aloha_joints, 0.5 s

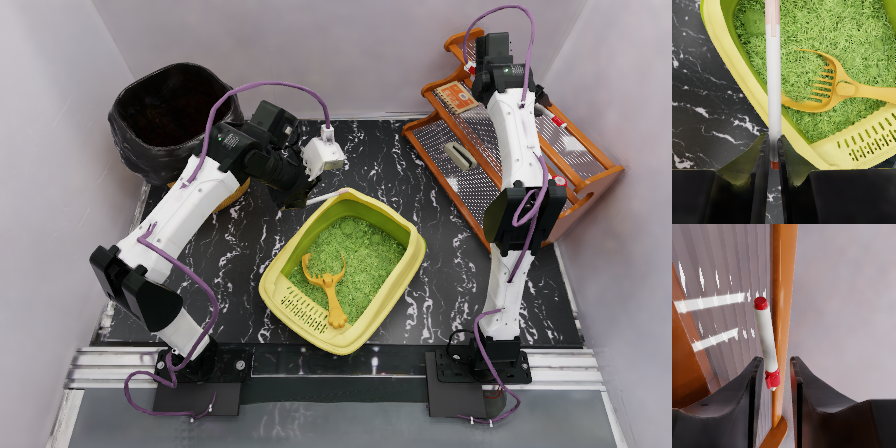R joints 3 124 136 -64 48 -46, 489 -430 312, 44 -74 -51, 26 -44 86, 21. L joints -34 92 102 -71 19 31, 272 80 265, 21 -54 -82, -94 -35 0, 8. Camera -185 3 956, 50 1 -86, 1 -100 -1
[-0.590, 1.609, 1.788, -1.234, 0.333, 0.541, 0.09, 0.046, 2.170, 2.380, -1.124, 0.831, -0.801, 0.24]

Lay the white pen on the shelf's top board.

[-0.590, 1.609, 1.788, -1.234, 0.333, 0.541, 0.00, 0.135, 2.000, 2.323, -1.202, 0.729, -0.817, 0.24]
